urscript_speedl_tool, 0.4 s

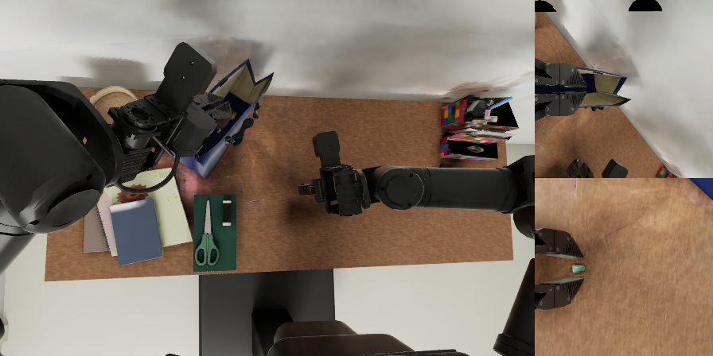R 251 815 39, -2 100 5, 98 0 20, 32. L -2 556 174, 36 82 45, 77 0 -63, 7. Camera 848, 15 99 8, 99 -16 0

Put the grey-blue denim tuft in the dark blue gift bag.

speedl(in_tool([-0.002, -0.001, 0.028, 0.00, 0.00, 0.00]), a=5) # right
rq_move(188) # right
speedl(in_tool([-0.007, -0.001, 0.008, 0.00, 0.00, 0.00]), a=5) # left
rq_move(255) # left
